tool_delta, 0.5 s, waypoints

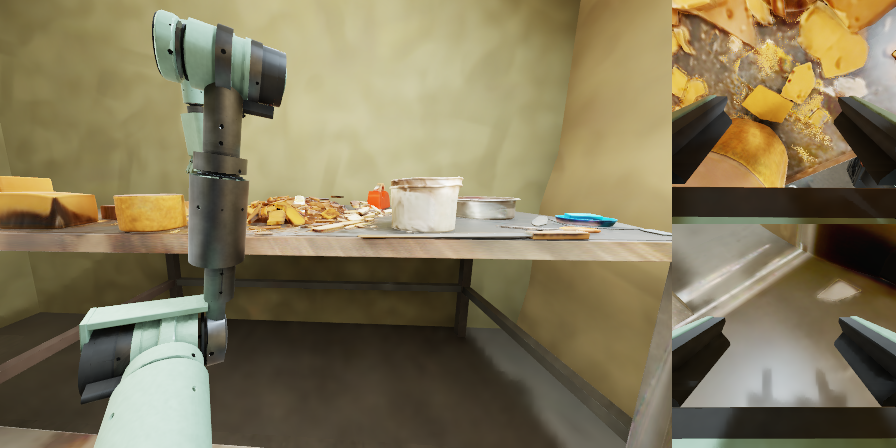R 793 749 152, 54 64 55, 69 3 -72, 75. L -326 23 591, -4 98 18, 79 14 -60, 75. Base. Head 46 10. Camera 97, 0 15 99, 100 0 0

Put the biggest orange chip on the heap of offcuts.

R500500500500500500500 L508517524482489550500 B500500500
